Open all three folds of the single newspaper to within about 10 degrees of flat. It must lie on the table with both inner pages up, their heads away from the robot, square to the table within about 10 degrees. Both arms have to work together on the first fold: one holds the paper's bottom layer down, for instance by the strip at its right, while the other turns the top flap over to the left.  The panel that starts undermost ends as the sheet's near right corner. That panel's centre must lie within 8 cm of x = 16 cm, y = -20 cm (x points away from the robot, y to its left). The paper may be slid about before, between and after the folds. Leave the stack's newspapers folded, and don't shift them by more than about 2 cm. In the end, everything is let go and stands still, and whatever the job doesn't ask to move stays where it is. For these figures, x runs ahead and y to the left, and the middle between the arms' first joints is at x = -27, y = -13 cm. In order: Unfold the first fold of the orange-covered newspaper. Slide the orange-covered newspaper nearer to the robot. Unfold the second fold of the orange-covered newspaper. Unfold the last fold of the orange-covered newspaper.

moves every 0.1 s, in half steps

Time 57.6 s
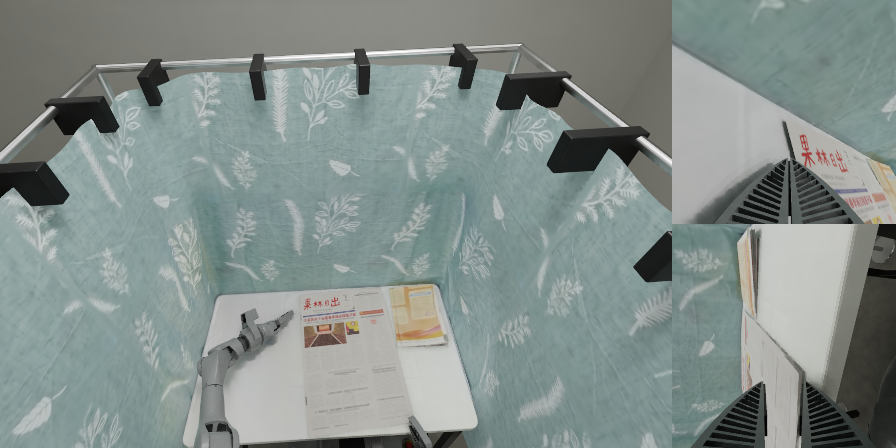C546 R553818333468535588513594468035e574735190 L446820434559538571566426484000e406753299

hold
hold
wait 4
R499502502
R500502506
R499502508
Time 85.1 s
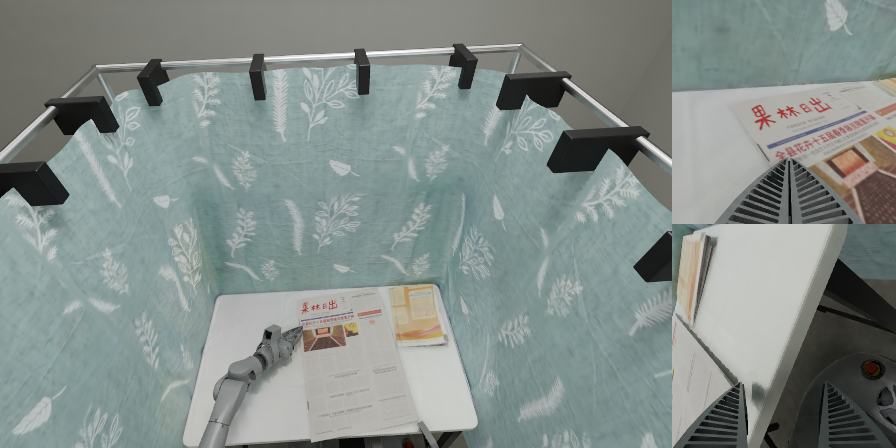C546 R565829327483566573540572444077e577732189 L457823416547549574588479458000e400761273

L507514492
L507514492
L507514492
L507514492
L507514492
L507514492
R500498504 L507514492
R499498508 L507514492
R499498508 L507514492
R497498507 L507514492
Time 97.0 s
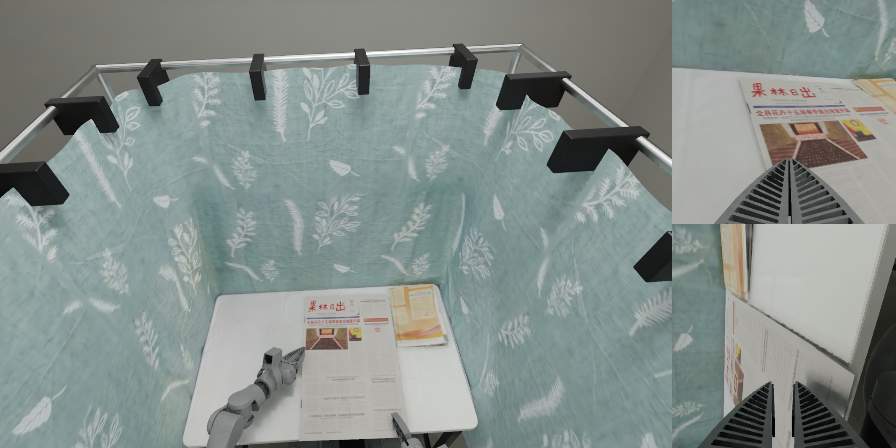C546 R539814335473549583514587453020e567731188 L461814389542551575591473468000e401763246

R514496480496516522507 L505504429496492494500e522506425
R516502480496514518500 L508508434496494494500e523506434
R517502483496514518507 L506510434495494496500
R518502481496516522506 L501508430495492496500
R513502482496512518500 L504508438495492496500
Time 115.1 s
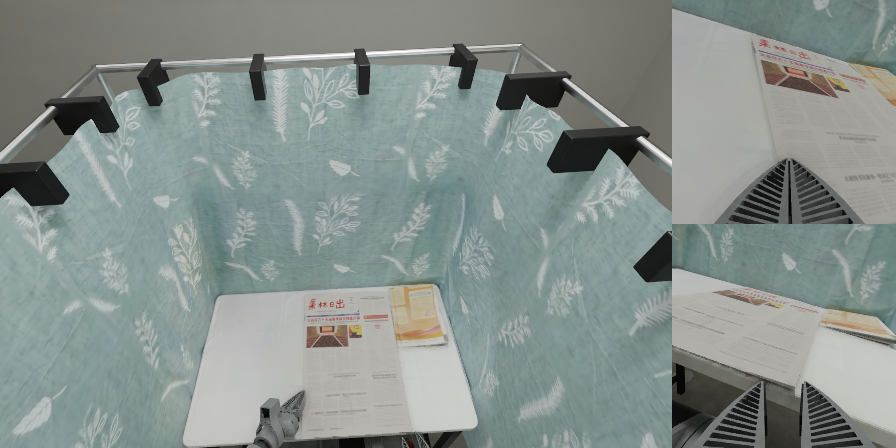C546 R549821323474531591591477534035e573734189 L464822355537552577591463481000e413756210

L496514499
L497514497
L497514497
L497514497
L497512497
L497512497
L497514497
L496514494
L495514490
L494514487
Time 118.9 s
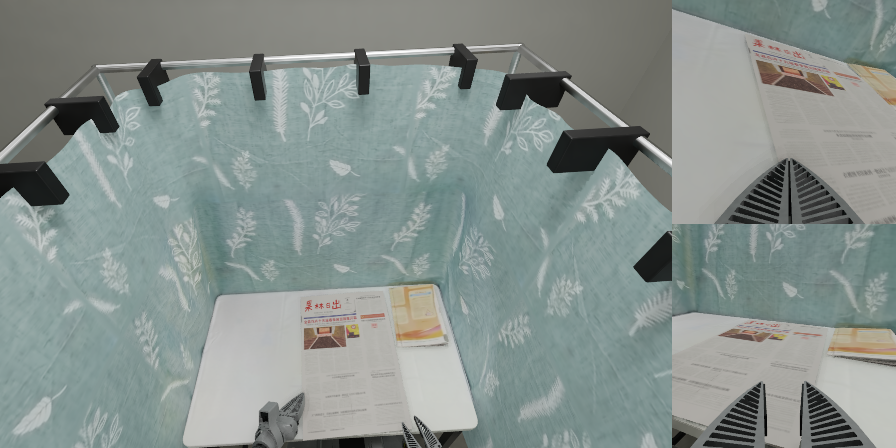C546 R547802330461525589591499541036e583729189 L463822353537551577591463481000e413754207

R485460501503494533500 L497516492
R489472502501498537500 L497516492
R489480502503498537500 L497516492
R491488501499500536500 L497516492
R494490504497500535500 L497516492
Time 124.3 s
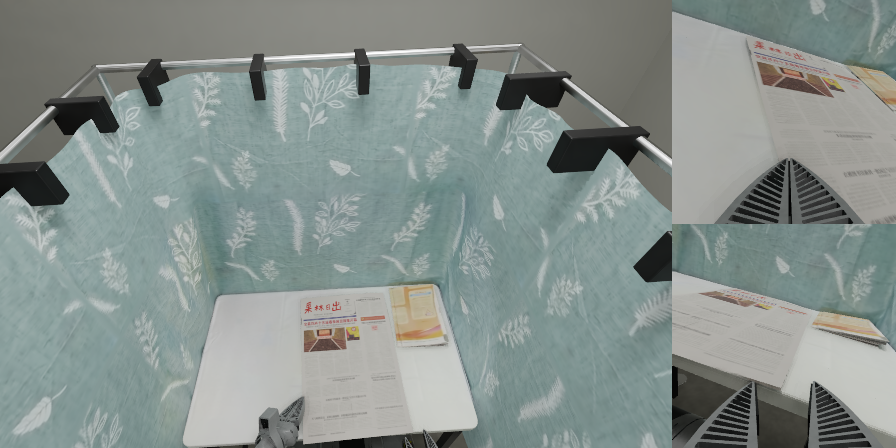C546 R554821325475529592592476533053e565737190 L464823350536550579591464481000e414752204

R493504529 L500512494
R493498525 L500512494
R492492516 L500512494
R492488510 L500512494
R490470509501496503500 L500514494
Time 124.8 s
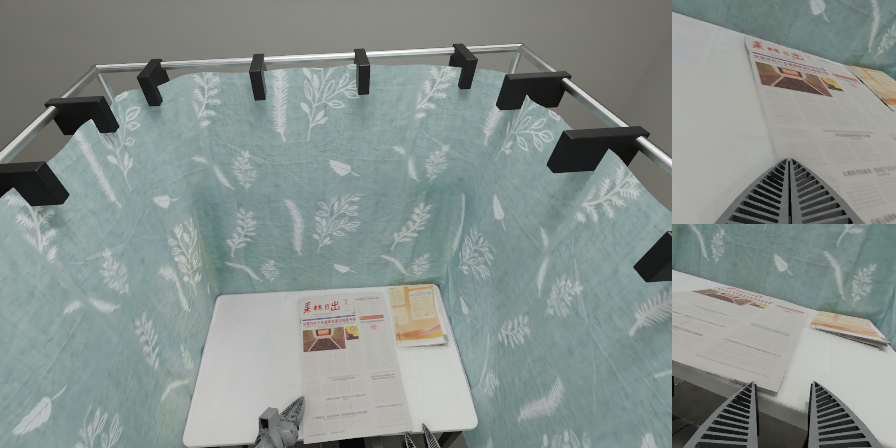C546 R554822329475529592591476532053e565739191 L464822350536550579591464481000e414752204

R488456508502494505500 L500514494
R486442508500492504500 L500514494
R483442504497492503500 L501514492
R475436503496490505500 L501514492
R470436501498488506500 L501514492
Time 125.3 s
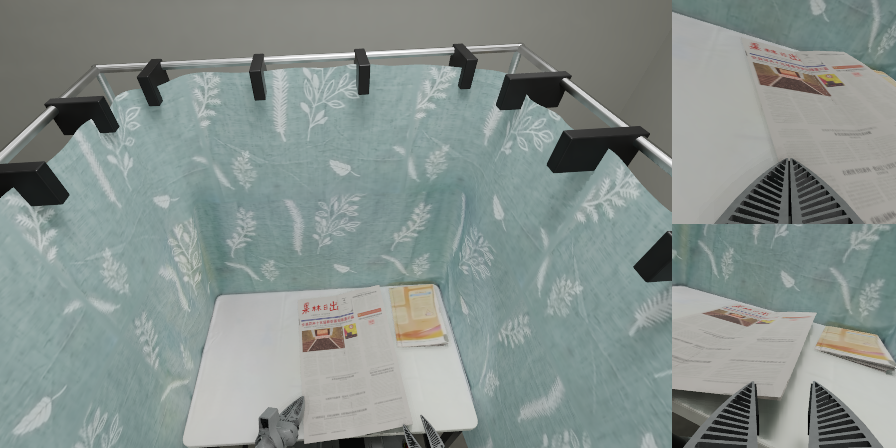C546 R550806331468529590590479539053e569731188 L464822350536550579591464481000e414752204

R463434501500488506500 L501514492
R461438500500490506500 L501512492
R460446500500490506500 L501512492
R458452499500490506500 L501514492
R464464499502492505500 L501514492
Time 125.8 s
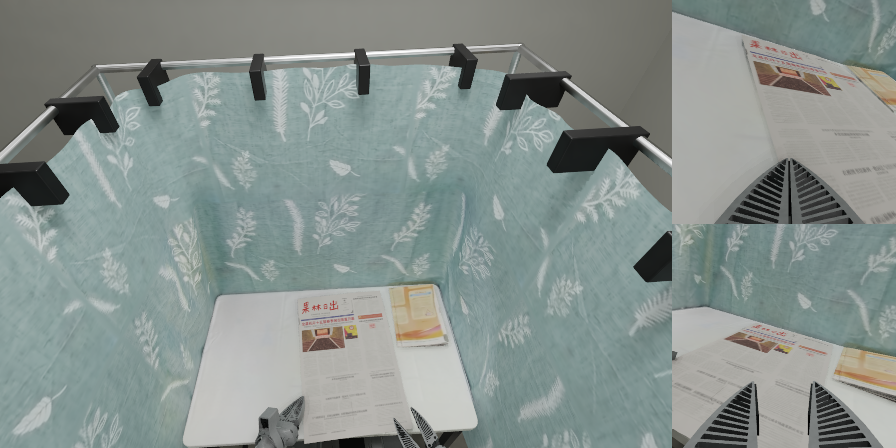C546 R541792331459527587587483547053e572724186 L464823350536550579591464481000e414752204

R470474499502496505500 L501512492
R481486499e490498498 L501512492
R492494499 L501514492
R496498499 L501514492
R496498499 L501512492
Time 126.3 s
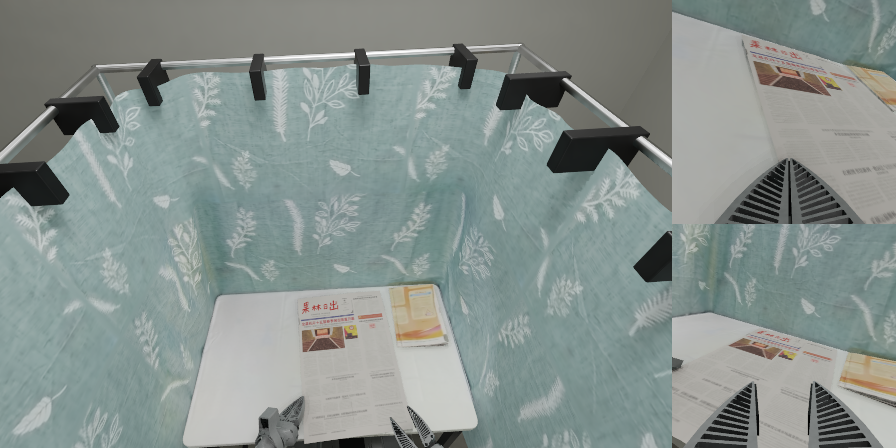C546 R539790331458526587587484547053e571723186 L464823350536550579591464481000e414752204

R494498498 L501512492
R496498499 L501512492
R498498499 L501512492
L501512492
L501512492
L501512492
R500510504491504512496 L500510494
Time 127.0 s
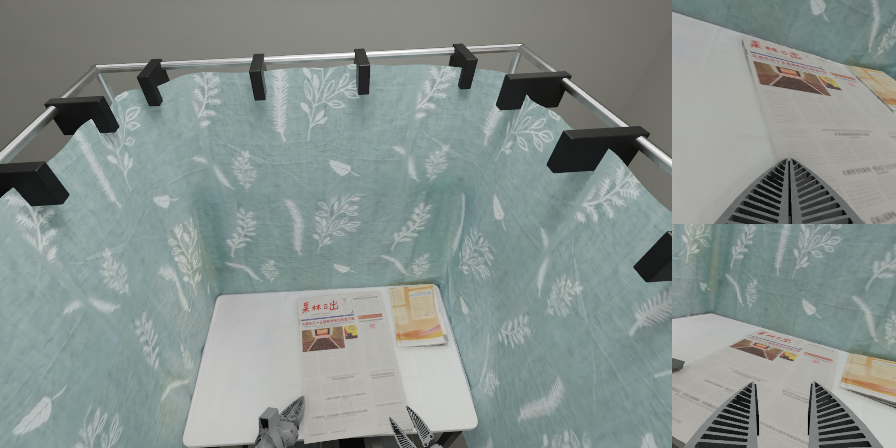C546 R538790331457526587587486547052e571723186 L464823350536550579591464481000e414752204

R501520509481508521500 L500506496
R500524511478510524491 L500506496
R500522511480512525494 L500506496
R500524513480514525492 L500506496
R501524513477514526495 L500506496
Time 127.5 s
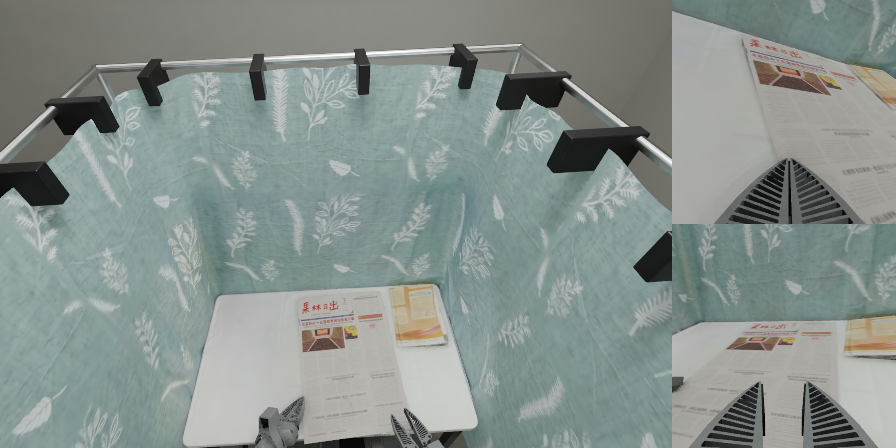C546 R539796333460533585592514538038e569725186 L464822350536550579591464481000e414752204

R503522514478514524492 L500508496
R501522513480512525495 L500506496
R503522514480514525492 L500506496
R503524514481516523494 L500506496
R505522515481516523492 L500506496
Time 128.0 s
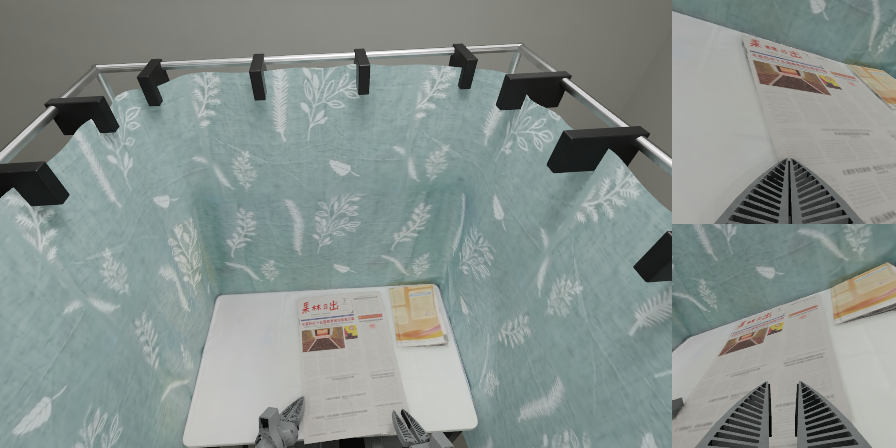C546 R539802336462540584589541521024e565730187 L464822350536550579591464481000e414752204

R503522514480516525495 L500506496
R504522523481516521493 L500506496
R501522530481518521495 L500506496
R501520537483518522493 L500506496
R501520537483518522495 L500506496
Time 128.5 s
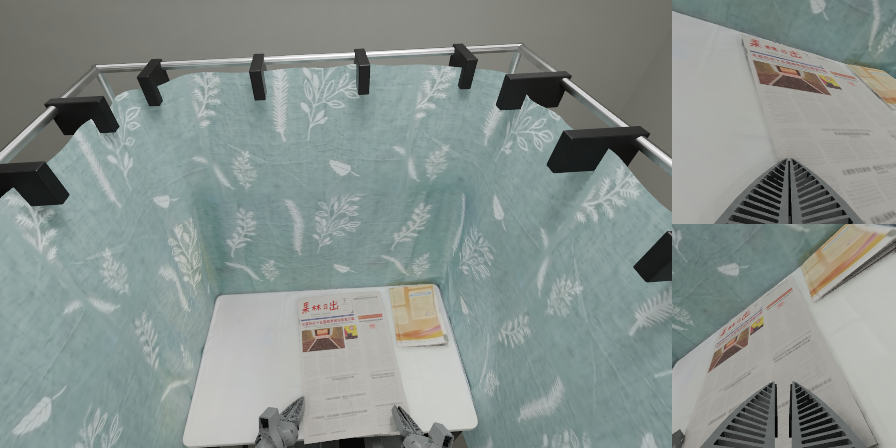C546 R539809342466547581579561498012e557740192 L464823350536550579591464481000e414752204

R501522537483518522495 L500506496
R499520536483518522500 L500506496
R500524534483520522500e485550535 L500506496
R499526530484518520500e499544532 L500506496
R499518519492510510500 L500506496
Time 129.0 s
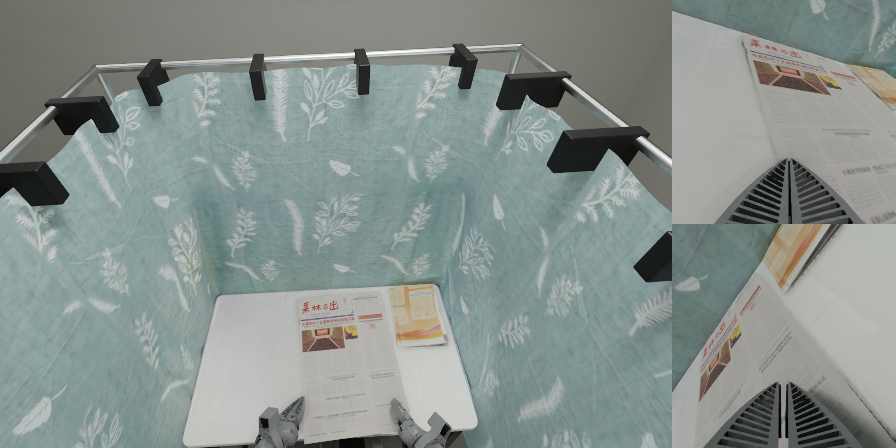C546 R539814348469553579565572477005e551751200 L464823350536550579591464481000e414752204

R499516515493508508495 L500506496
R500520511492508510495e512520513 L500506496
R498518510492506510500e525518507 L500506496
R502516507496506505500 L500506496
R502510507497504503500 L500506496
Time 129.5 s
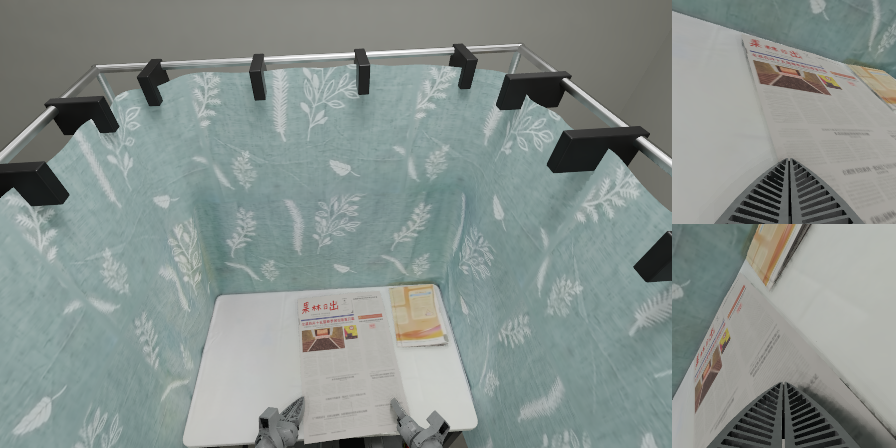C546 R539819351471555578558575469000e553755203 L464823350536550579591464481000e414752204

R500510504497504503500e518508503 L500506496
R500510504499502504500e525508501 L500506496
R501512503 L500506496
R503512503497502501500 L500506496
R502506505 L500506496
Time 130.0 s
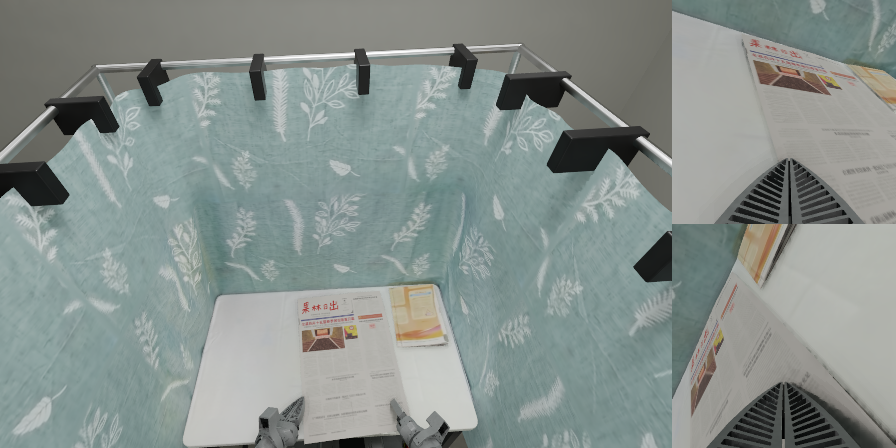C546 R540822351471556577555576466000e555756203 L464823350536550579591464481000e414752204

Re513502500 L500506496
Re513502499 L500506496
L500506496
L500506496
L500506496
L500506496
L500506496
L500506496
R498502499 L499506497
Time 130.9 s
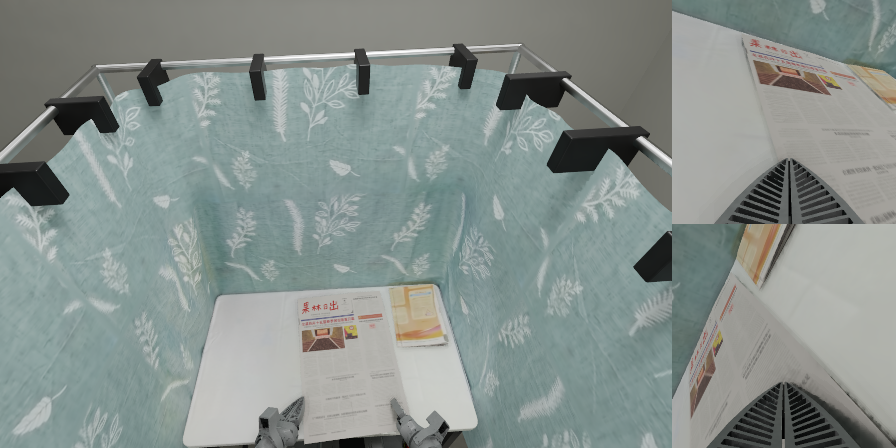C546 R540822351471556578555576466000e556756203 L464823350536550579591464481000e414752204

R498506499 L499504497
R501504492 L499504497
R502504484 L499504497
R504506478 L501504498
R503506480e515482482 L501504498
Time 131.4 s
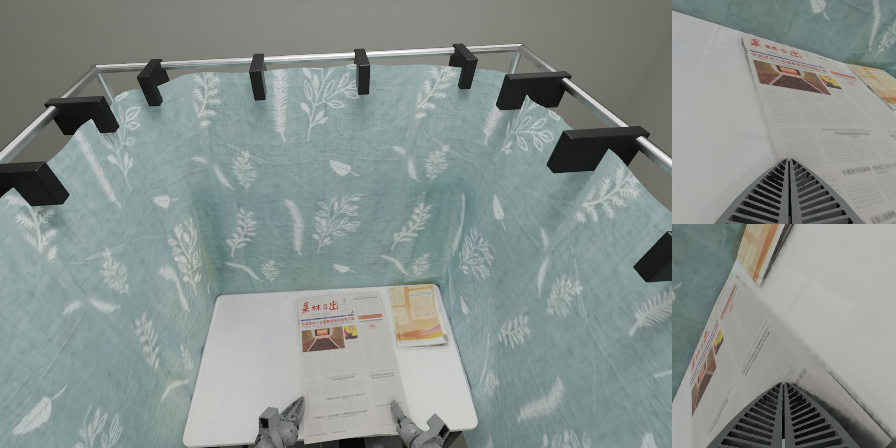C546 R539822349471555578555577466000e557754201 L464822350536550579591464481000e414752204

R503504482e515484484 L499504497
R503504482 L499504497
R502506484 L501504498
R502506484 L501504498
R502504484 L499504497
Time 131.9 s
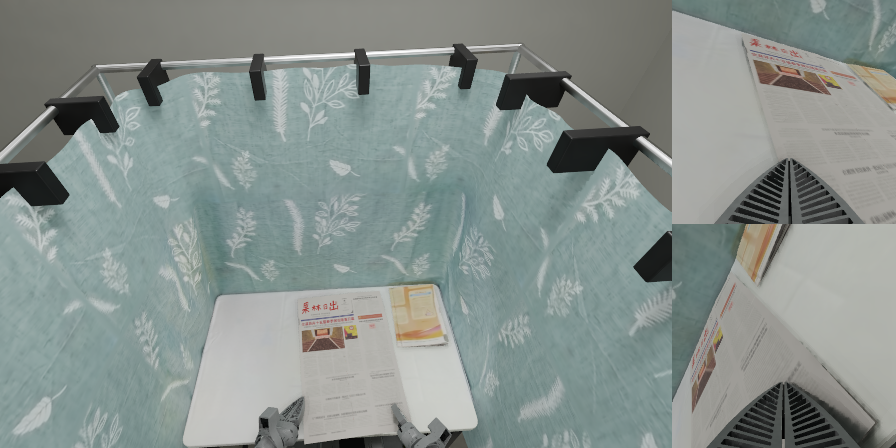C546 R540822347471555578555577466000e559751199 L464822350536550579591464481000e414752204

R501504485 L499504497
R502504490 L501504498
R502504494 L501504498
R502504494 L499504497
R502504494 L499504497
R502504494 L501504498
R501504496 L501504498
R501504496 L499504497
R501504496 L499504497
R501506496 L501502498
R502508494 L501498498
R500508489
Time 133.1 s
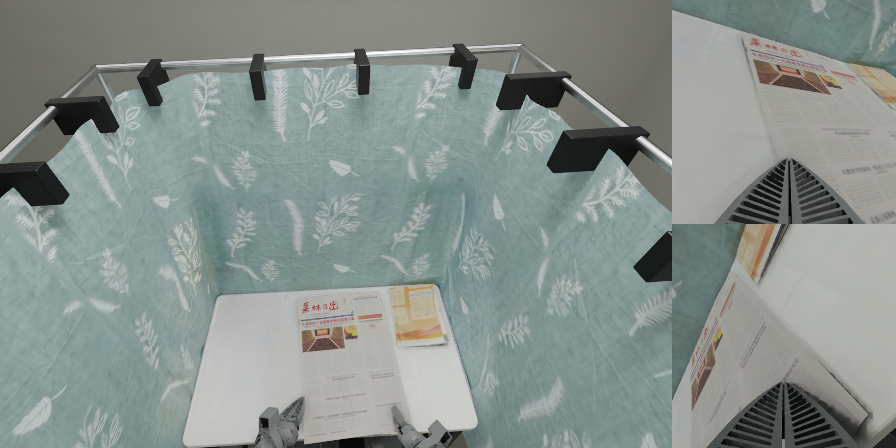C546 R540822345471555578555577466000e559749198 L464822350536551578591464481000e414752204

R500508483
R500508478
R498510478
R497510480
R497508484
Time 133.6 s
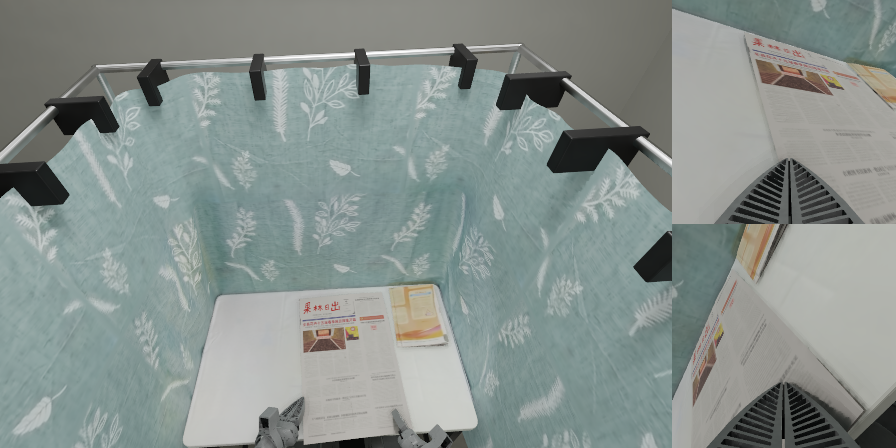C546 R540822343471555578555577467000e558746196 L464822349536551578591464482000e414752204

R497508484
R496510482
R496510482
R496508482
R497508486
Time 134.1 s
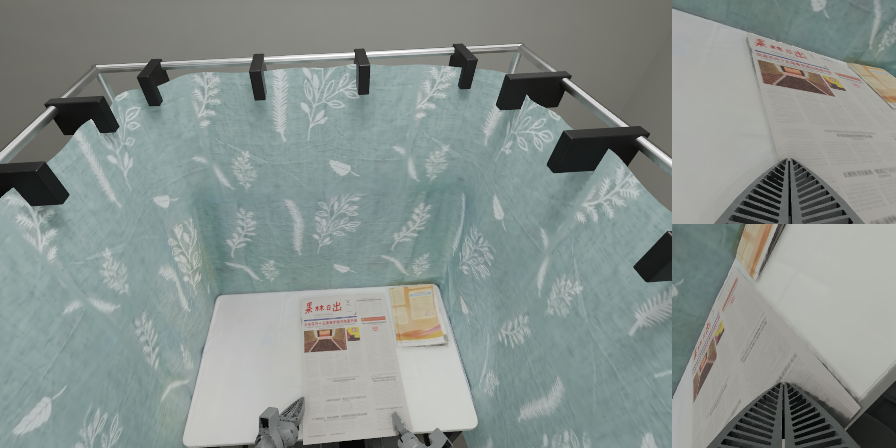C546 R539822340471555578555577466000e558744194 L464822349536551578591464482000e414752204

R497510490
R498510493
R498508493
R498508493
R498508493
R498508493
R498508493
R498508489
R497508484
R497508480
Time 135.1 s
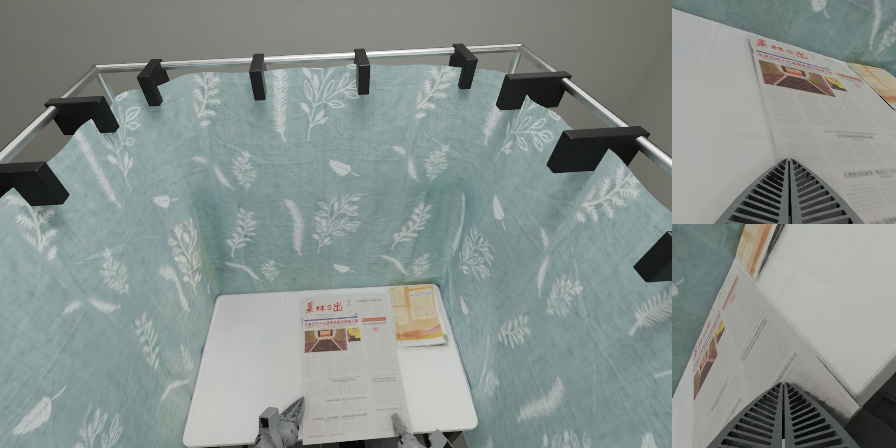C546 R539822339471555578555577466000e558742193 L464822349536551578591464482000e414752204

R497508480
R498508482
R498508482
R498508482
R499508485
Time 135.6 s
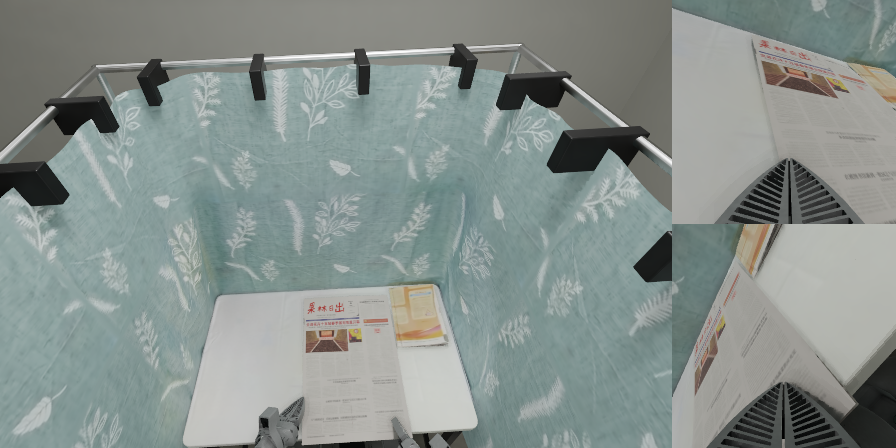C546 R539822336471555578555577466000e558739192 L464822349536551578591464482000e414751204

R500508489
R500508494
R500508494
R500508494
R500508494
R500508494
R500508494
R503486486501504509514 L505482491504510506514
R505466481501510520506 L513462483511518511512
R516468474503516527506 L525464469519524512534
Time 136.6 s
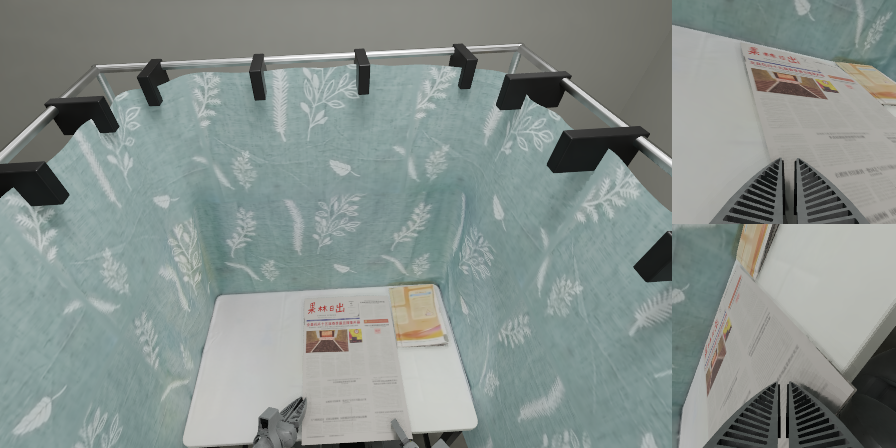C546 R539818333469551580546582465006e558734190 L465818347540548578591469472017e412748203

R521482467504518529500 L533476457522524510526
R527500457501520530505 L535490447522522510539
R528504453501520532505e511462487 L538494446521520508529
R528506453501518532508e519472488 L536500445519518505540
R526510454501514530506 L536502443521516506529
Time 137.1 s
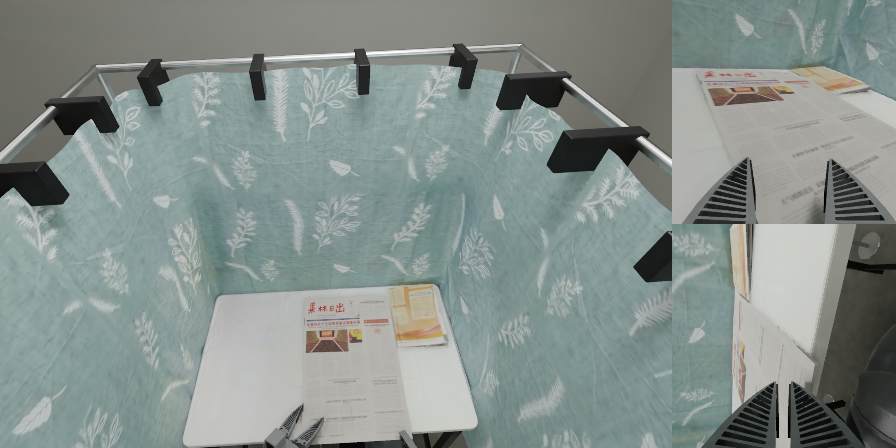C546 R545817323469540586513592463011e558727187 L473816335551537578586485451079e411740198

R519520462501514532511 L535512442521516506539
R510530467501512532510 L533520442520516503528
R504546478503510533517 L522524459514510503521
R501560485504510534513 L512522479508506501510
R497556501505508526513 L508516495504502500505
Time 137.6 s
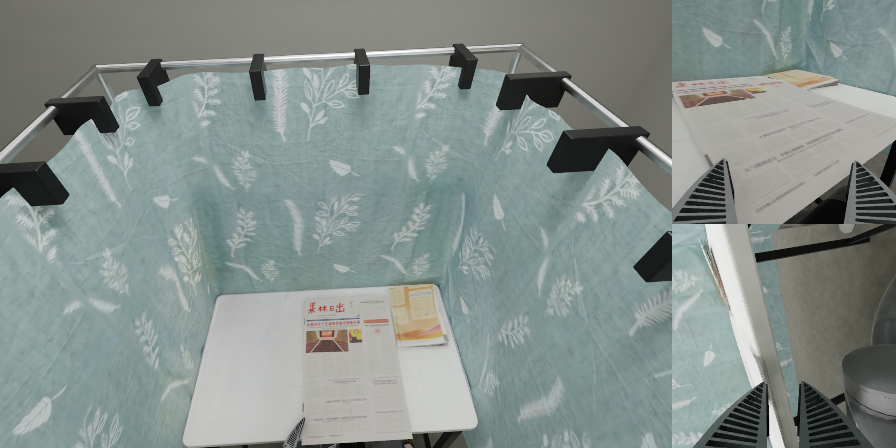C546 R547828316468530590483591463032e561734189 L479822325558529576581493441118e414742197

R494544515504504518508 L504514501e512518502
R494522528504502512506 L502512501
R495508535503502508500 L501516498
R495500535 L501514498
R494498532 L501514498
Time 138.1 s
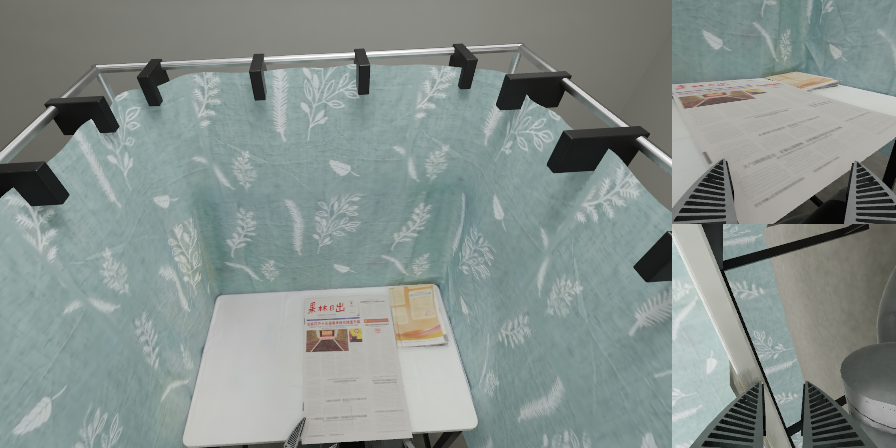C546 R546834321468526591475590465038e562743194 L479823325558527577581494441119e415744197

R496482522 L500514496
R497466514 L500512496
R492452505501498503516 L500512496
R484444503500498504516 L500512494
R470440499502496507528 L500512494
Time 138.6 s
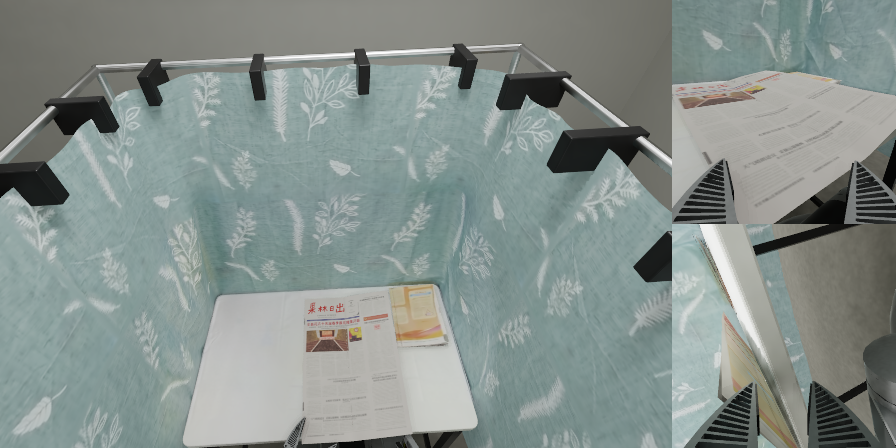C546 R543824324466525591474590465057e562740192 L479823325558527577581494441119e415744197

R461444496501494509521 L500512496
R448452495498492510529 L500512496
R441456493498490512520 L500512494
R462472494499494508511 L500512494
R459476495500492506513 L500512496
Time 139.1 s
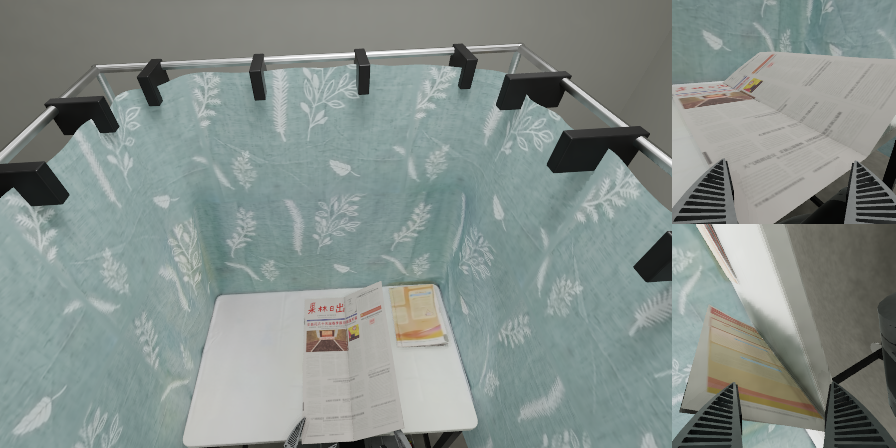C546 R531814323458523588470588463091e561735189 L479823325558527577581494441119e415744197

R442472495498490510511 L500512496
R456478496499492508506 L500512494
R458482497500494506507 L500512494
R449482498497492507507 L500512496
R454482498497492507500 L500512496
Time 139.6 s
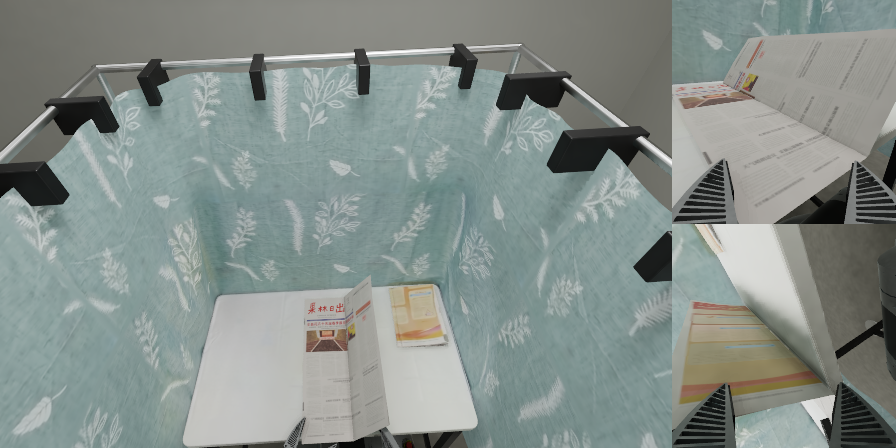C546 R519810321450522584467585458104e561734189 L479823325558527577581494441119e415744197

R463484501500494506500 L500512494
R467488503500496506500 L500512494
R473490505500496506500 L500512496
R483492506 L500512496
R485492505e490508505 L500512494
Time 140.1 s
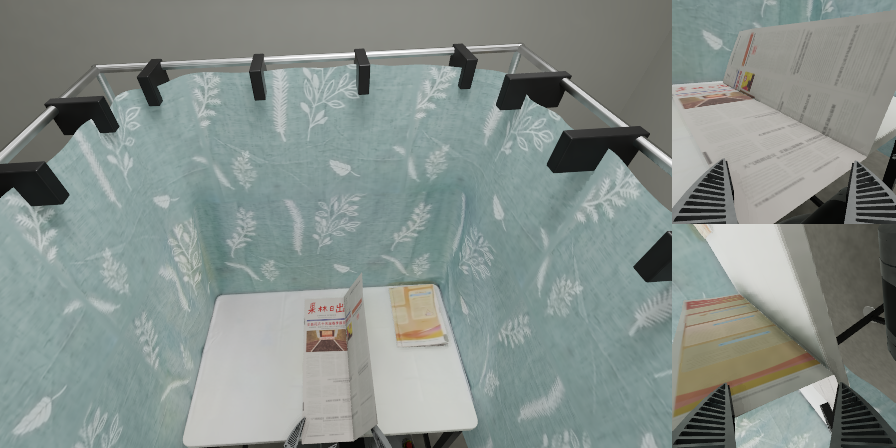C546 R512809321447521582465583456104e561735189 L479823325558527577581494441119e415744197

R483494504500498504500 L500512494
R485494505 L500512496
R488494504 L500512496
R488494504501498503500 L500512494
R488496504 L500512494
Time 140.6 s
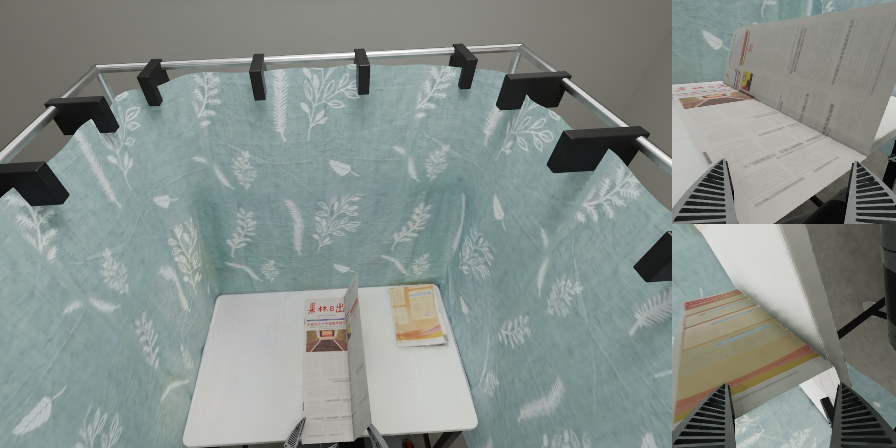C546 R509808322445520581464582456104e560736190 L479823325558527577581494441119e415744197

R488496504500498504500 L500512496
R491496501 L500512496
R495496502 L500512494
R497496503 L500512494
R499496502 L500512496
R499496502 L500512496
R499496502 L500512494
L500512494
L500512496
L500512496
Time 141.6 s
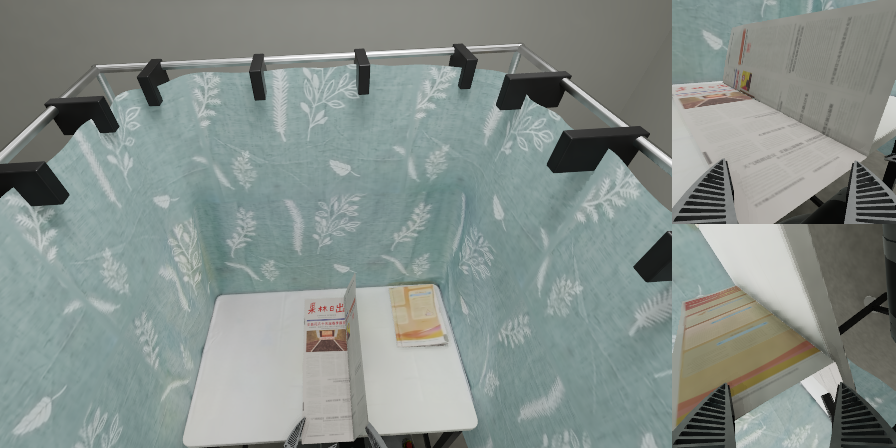C546 R508808322444519581463582455104e560737190 L479823325558527577581494441119e415744197

L500512494
R496498511508500501500 L500512494
R490498520515500501500 L500512496
R489498517513498500500 L500512496
R492496514511498500500 L500512494
R493496512511500500500 L500512494
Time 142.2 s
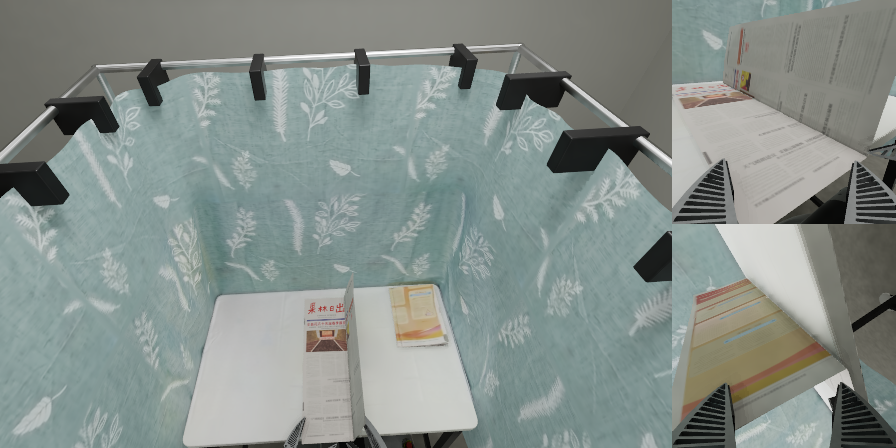C546 R506807325444511582463585463104e560743193 L479823325558527577581494441119e415744197

R493498512510500502500 L500512496
R493498512510500502500 L500512496
R492498510508498501500 L500512494
R495500507501498492500 L500512494
R499500504496498482500 L500512496
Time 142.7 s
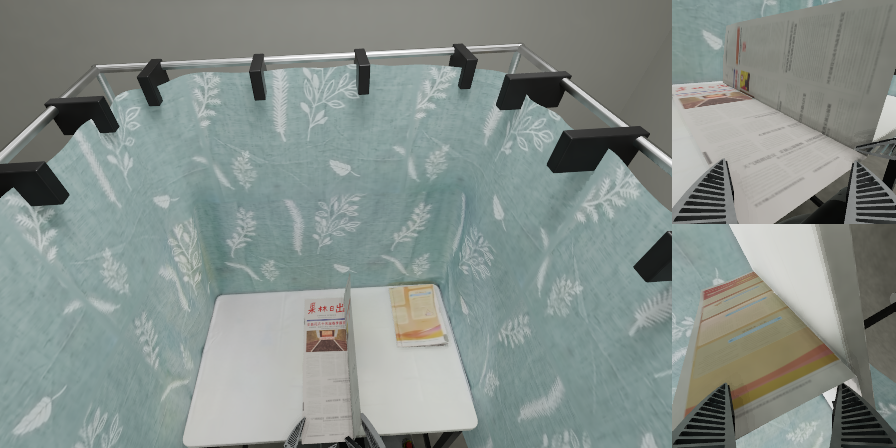C546 R504807328443509581466588467104e560746195 L479823325558527577581494441119e415744197

R505500504496500477500 L500512496
R506502502493500478500 L500512496
R506502502496502488500 L500512494
R508502501 L500512494
R510504502 L500512496
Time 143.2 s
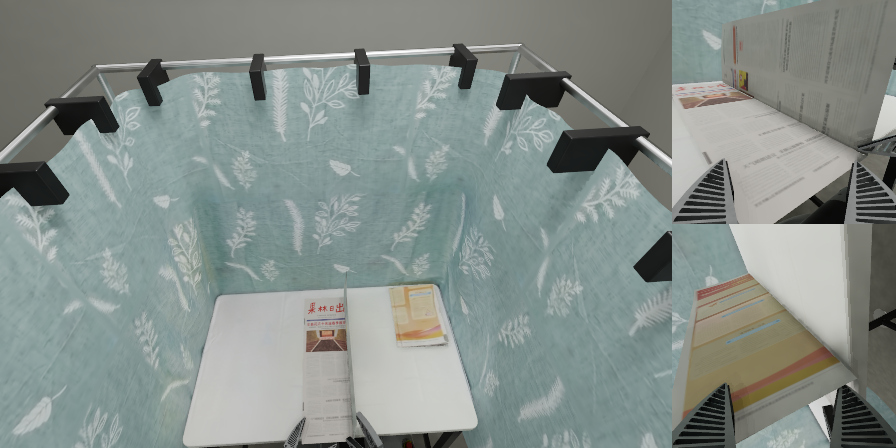C546 R504807328443517580476590464104e558741193 L479823325558527577581494441119e415744197

R509504504 L500512496
R507504503 L500512494
R507504503 L500512494
R508504501 L500512496
R508504501 L500512496
R507504503 L500512496
R507504503 L500512496
R506500500496502500487 L500512496
R506496500492502503487 L500512494
R504488501488504508482 L500514496
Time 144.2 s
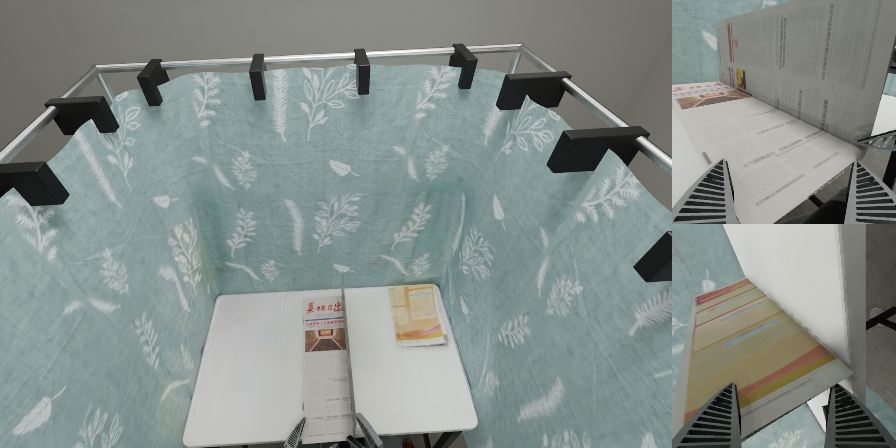C546 R504807328444519580474588461088e558740192 L479822325558527577581494441119e415744197

R502486501485506511489 L500514496
R500484500484506515484 L500514496
R500500500500500500490 L500514494
R500500500500500500500 L500514494
L500512496
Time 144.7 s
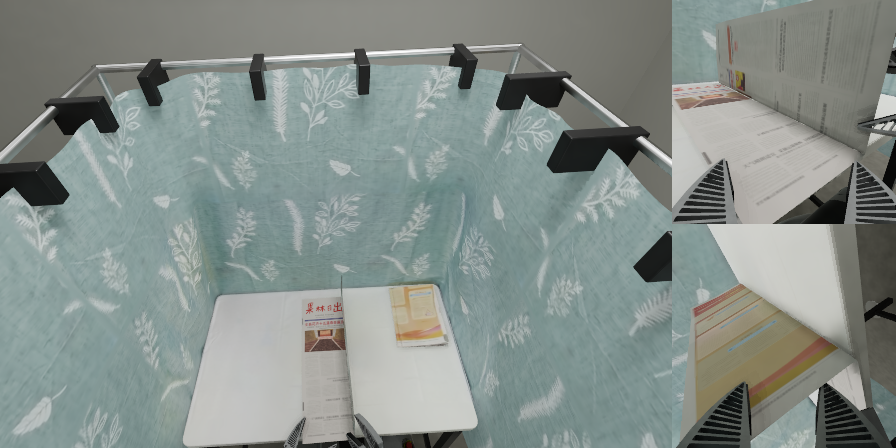C546 R504805328444521580468584456069e556738191 L479823325558527577581494441119e415744198

L500512496
L500514494
L500512494
L500512496
L500512496
R500508500504500500516 L500514496
R497514501508498501516 L500514496
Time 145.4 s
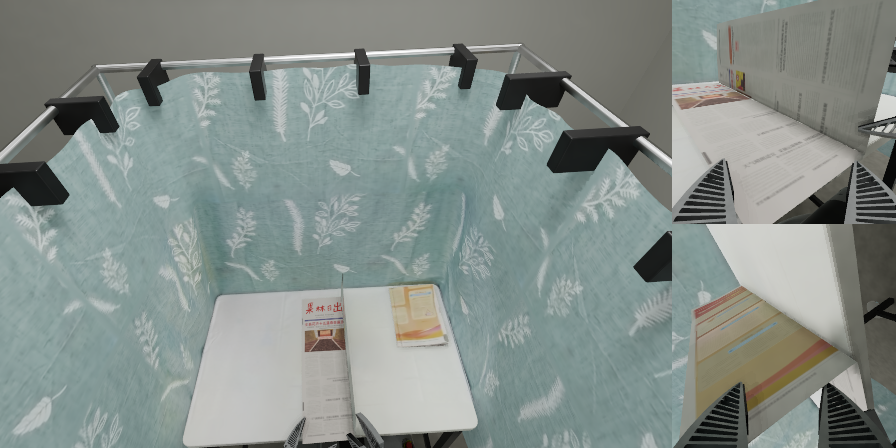C546 R505806328445520581467584457079e556738192 L479823325558527577581494441119e415744198

R493516502508496501509 L500516496
R493510502508496501500 L500516496
R495506502505496498507 L500514496
R495508502504496495507 L500514496
R496508500504498495500 L500514496
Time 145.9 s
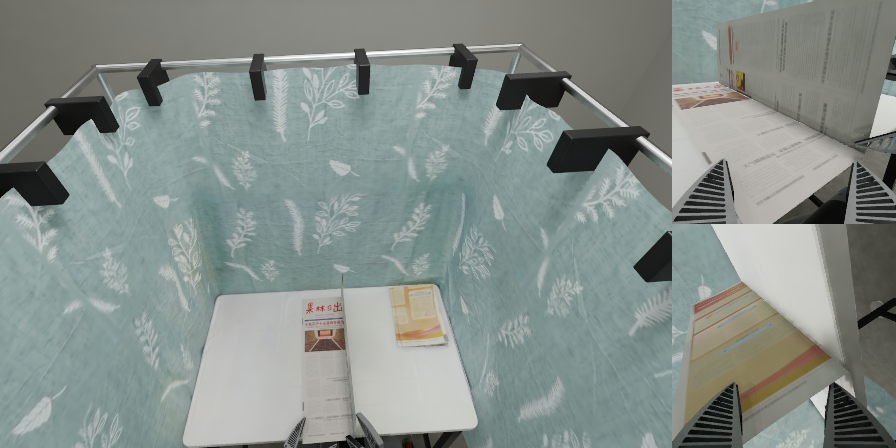C546 R504809328443517580469586460089e558743194 L479823325558527577581495441119e415745198

R497508501 L500514496
R499504502501498496500 L500514496
R499500502502498494500 L500514496
L500514496
L500514496
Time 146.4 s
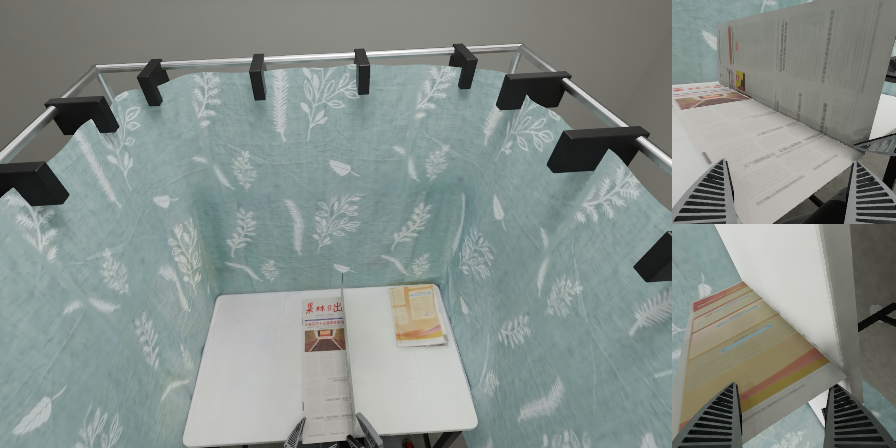C546 R504809329443518580471587460089e558743194 L479823325558527577581495441119e415745198

L500514496
L500514496
L500514496
L500514496
L500514496
L500514496
R500498500500500500495 L500514496
R500498500500500500495 L500514496
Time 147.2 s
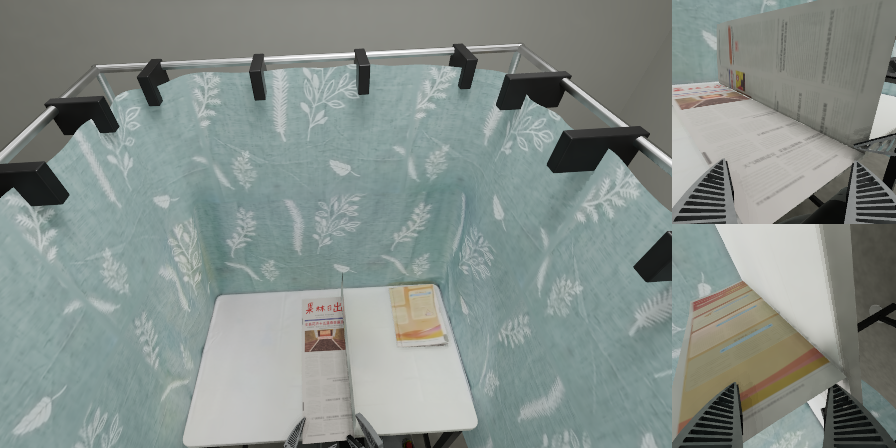C546 R504809329443518580472587460086e558743194 L479823325558527577581495441119e415745198

R500500500500500500495 L500514496
R499500502500500500495 L500514496
R499500502500500500495 L500514496
R500500500500500500495 L500514496
L500516496
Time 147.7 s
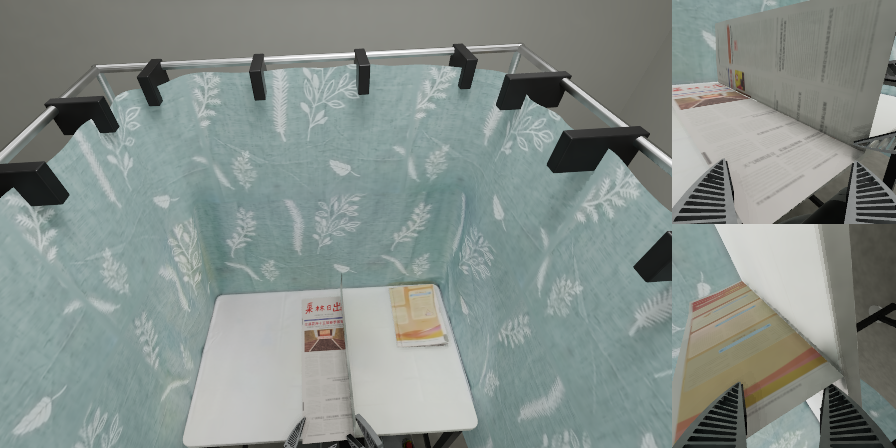C546 R504809328443518580472587460078e558743194 L479823325558527577581495441119e415745198

L500516496
L500514496
L500514494
L500516494
L500516496
L500514496
L500514494
L500514494
L500514496
L500514496
L500514494
L500516494
L500516496
L500514496
R507496492 L500514494
R513494482 L500514494
R516494474501500498510 L500516496
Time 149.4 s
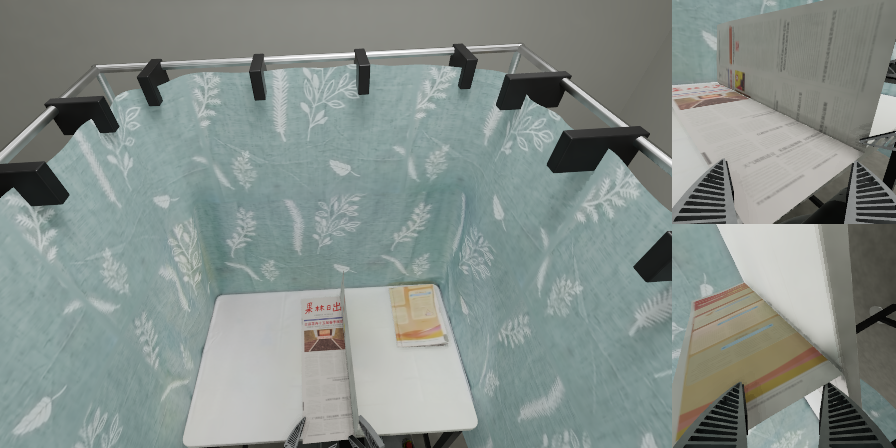C546 R506808327444518581472588461079e559741193 L479823326558527577581495441119e415745198

R512494473501500498510 L500516496
R508494478504496491520 L500516496
R508494486509494482516 L500514496
R510496495515494478519 L500514494
R515500501517494477513 L500516494
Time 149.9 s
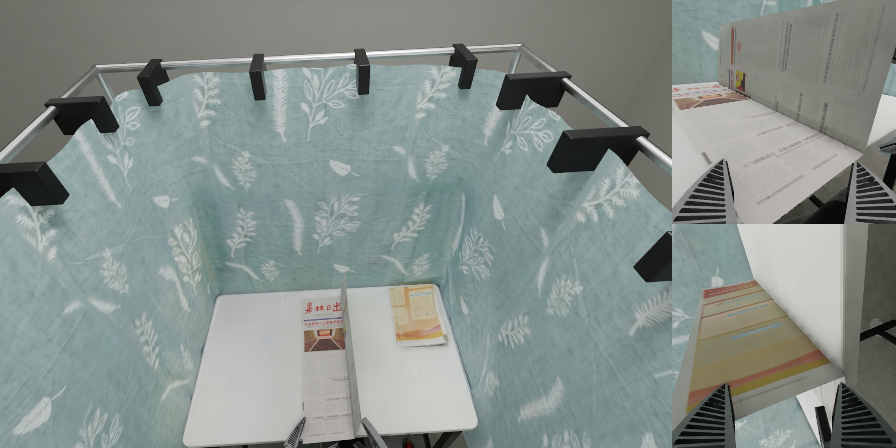C546 R509807324444518581485594468106e561737191 L479823326558527577581494441119e415745198

R513500505518492475516 L500516496
R512498507516492474511 L500514496
R502488522511496483506 L500514494
R491482535505498493500 L500514494
R489466534 L500514496
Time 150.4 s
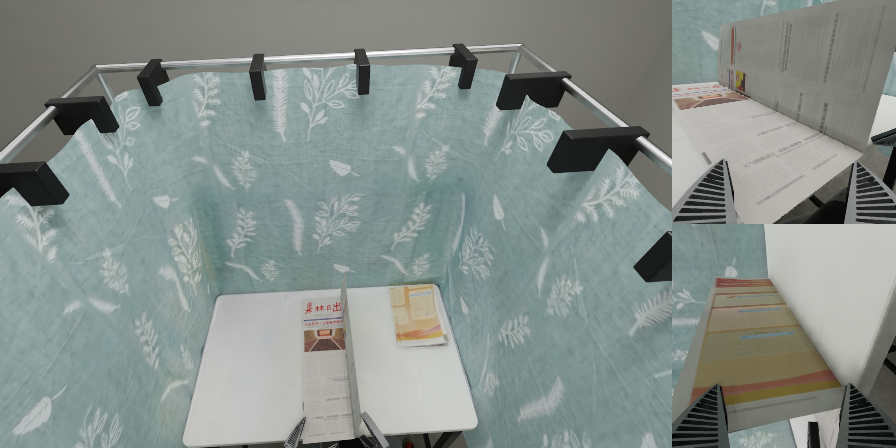C546 R511804329443519580500597477118e562738191 L479823326558527577581494441119e415745198

R491448529503500499500 L500514496
R494432517503498497500 L500516494
R499424508 L500516494
R496434499504496491500 L500514496
R491450495508494484500 L500514496
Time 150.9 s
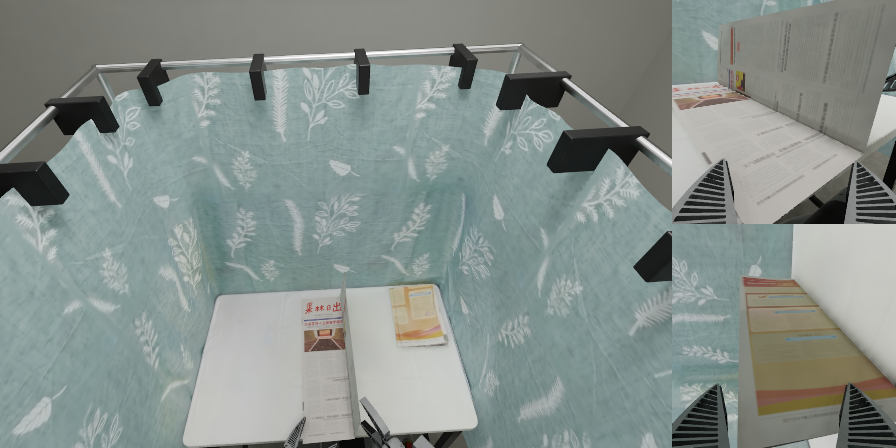C546 R511786334443518580506598482118e562734189 L479823326558527577581494441119e415745198

R485476490513494477500 L500514494
R480496486517492472500 L500514494
R480504484518492470496 L500514496
R478506485520492469500e497476492 L500514496
R480520484519492471488 L500516494
